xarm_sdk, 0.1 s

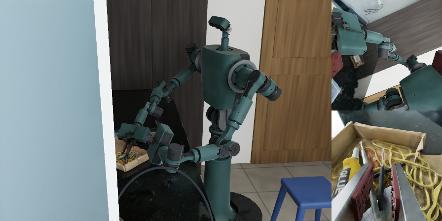R 589 133 45, 57 58 -58, 71 -70 -1, 15. L 498 296 202, -7 -99 10, -37 12 92, 85. Camera 945 1678 831, -32 -88 -34, -94 34 0
right.set_servo_cartesian([589.5, 133.0, 44.6, -178.9, -54.9, 44.3])
right.set_gripper_position(146)
left.set_servo_cartesian([498.4, 296.3, 202.3, 83.7, -22.0, -1.8])
left.set_gripper_position(843)

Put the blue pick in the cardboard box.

right.set_servo_cartesian([590.4, 132.5, 46.6, -178.9, -54.9, 44.3])
right.set_gripper_position(155)
left.set_servo_cartesian([498.4, 296.3, 202.4, 83.7, -22.0, -1.9])
left.set_gripper_position(850)
